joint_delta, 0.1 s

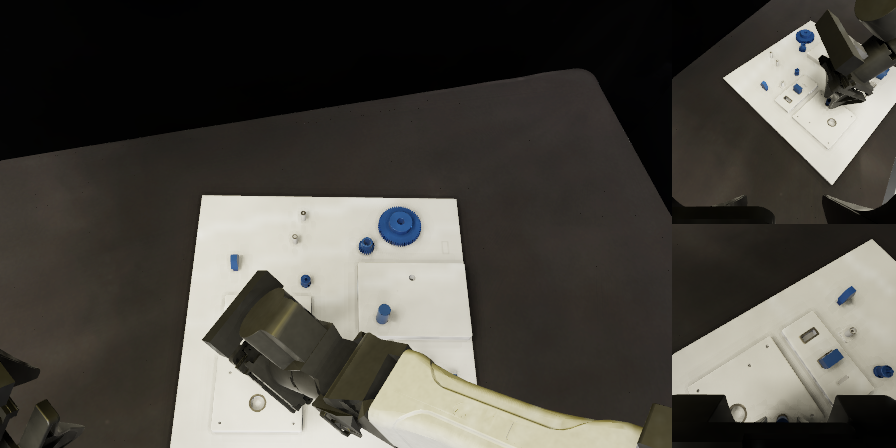R joints 42 103 62 -14 0 0, 306 23 34, 44 38 -81, 66 -75 1, 29. L joints 18 85 73 -66 45 71, 298 252 170, 38 -62 -68, -86 -52 0, 74. Camera 141 20 744, 44 -14 -89, -25 -97 3

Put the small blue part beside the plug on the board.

R498488508487496501498
